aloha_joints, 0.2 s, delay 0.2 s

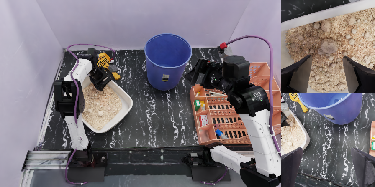R joints 19 60 88 -57 -2 25, 251 -194 375, 82 31 -48, 13 -92 -38, 86. L joints -3 117 95 -58 12 52, 406 274 73, 15 -22 -96, -83 -55 0, 52. Camera -182 27 972, 51 1 -86, 0 -100 -1
[-0.055, 2.037, 1.651, -1.020, 0.206, 0.911, 0.61, 0.328, 1.046, 1.533, -0.990, -0.036, 0.444, 1.00]

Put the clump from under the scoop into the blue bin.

[-0.052, 2.037, 1.641, -1.020, 0.219, 0.911, 0.62, 0.328, 1.046, 1.533, -0.990, -0.036, 0.444, 1.00]
